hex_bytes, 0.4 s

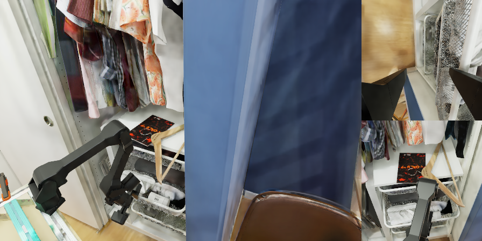R -251 956 672, 16 92 35, 38 -38 84, 71. Camera 674, -1 57 82, 100 2 0

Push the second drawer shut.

80990D8867A6814802291
